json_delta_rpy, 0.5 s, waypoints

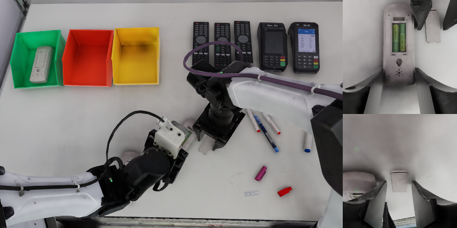R 242 -66 13, -1 0 -100, -56 -83 1, 40. L 202 33 19, 68 -47 -57, -58 -82 -1, 49. Camera 1 3 703, 42 4 -91, 2 -100 -4

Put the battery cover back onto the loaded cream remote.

{"right": {"position": {"x": -0.3, "y": -0.3, "z": -3.1}, "rotation": {"roll": -0.3, "pitch": 0.0, "yaw": 0.0}, "grip": 0.32}, "left": {"rotation": {"roll": 0.1, "pitch": 0.0, "yaw": -0.1}, "grip": 0.35}}
